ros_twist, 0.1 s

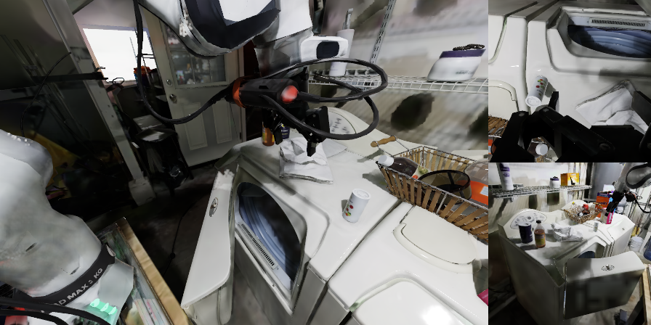R 443 -240 214, 23 -11 -97, 20 98 -6, 84. Camera 117 -384 389, 62 58 -52, 67 -74 -4

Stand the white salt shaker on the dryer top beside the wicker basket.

twist: {linear: {x: 0.046, y: -0.120, z: -0.050}, angular: {x: 0.02, y: -0.18, z: -0.24}}
gripper: {position: 0.084}
